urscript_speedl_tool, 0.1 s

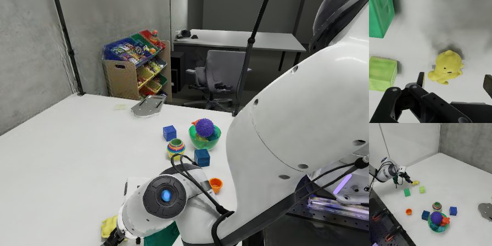R -176 571 330, -43 84 32, -57 3 -82, 87. Camera 640, 0 54 84, 100 0 0

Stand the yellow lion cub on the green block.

speedl(in_tool([0.017, 0.021, 0.008, -0.01, -0.03, -0.03]), a=5)
rq_move(1)
